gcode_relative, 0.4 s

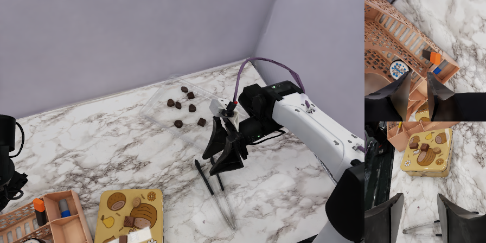R 310 -149 217, -6 97 -25, 92 -5 -39, 49. L 383 328 223, 26 56 -79, 76 -62 -19, 26. Camera 122 -9 765, 50 -18 -85, -33 -94 0

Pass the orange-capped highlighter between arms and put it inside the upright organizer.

M2
